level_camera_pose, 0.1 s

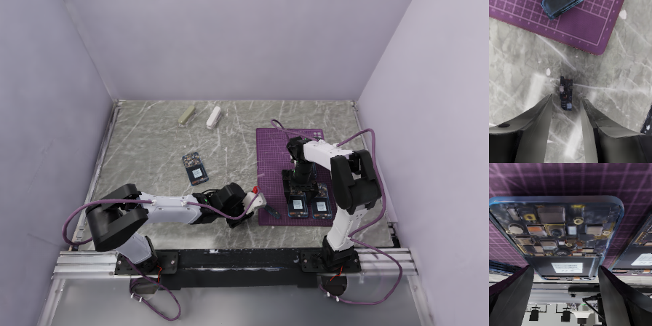R 223 928 406, -1 98 -20, 100 0 -1, 71. L 20 920 336, 64 74 21, 31 0 -95, 33. Camera 954, 2 85 52, 100 -3 0
R556732351499598480600500499071 L505730334564574521531500405033

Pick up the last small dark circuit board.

R556732351500598480600500499030
